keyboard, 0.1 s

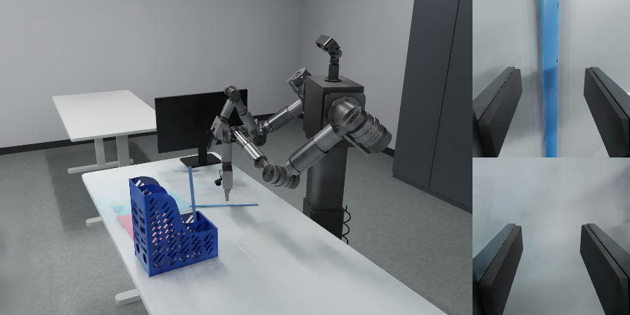R -134 734 2159, -42 90 -10, -20 1 98, 31. L -43 863 1845, -1 100 3, -7 -3 100, 34. Camera 913, 0 34 94, 100 0 0

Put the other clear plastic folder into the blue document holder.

L> d1 f7 x1
